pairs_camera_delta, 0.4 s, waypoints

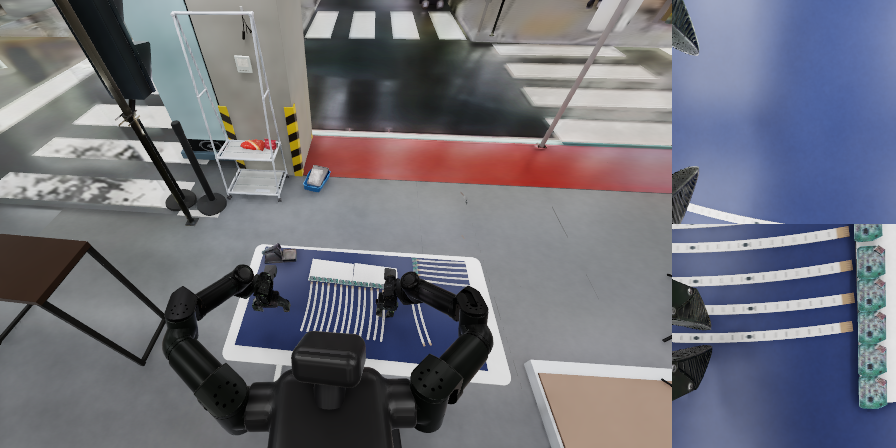R 217 415 1330, 2 66 75, 99 11 -12, 15. L -272 396 1305, 2 64 76, 100 1 -4, 95. Camera 1308, -2 -65 -76

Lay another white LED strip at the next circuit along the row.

R: position x=+22 y=-16 z=-19 rotation rx=-0.1 ry=-19.0 rz=-22.3 grip=+24 | L: position x=+0 y=+0 z=+0
